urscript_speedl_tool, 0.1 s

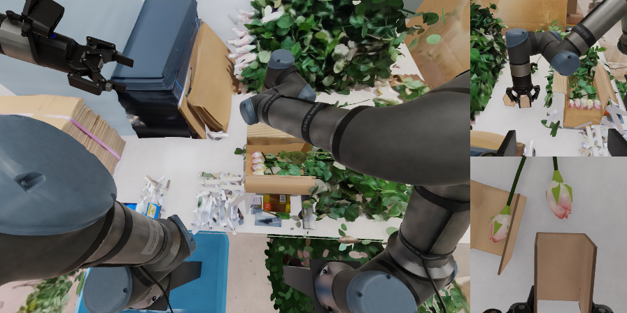R 102 718 536, -10 100 -2, 15 0 -99, 44. L -268 343 404, 87 50 3, 5 -1 -100, 88. Camera 761, -2 89 46, 100 3 0

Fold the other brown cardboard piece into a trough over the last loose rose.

speedl(in_tool([0.022, -0.002, 0.042, -0.01, -0.05, -0.03]), a=5) # right
rq_move(155) # right
speedl(in_tool([0.000, 0.000, 0.000, 0.00, 0.00, 0.00]), a=5) # left
rq_move(0) # left
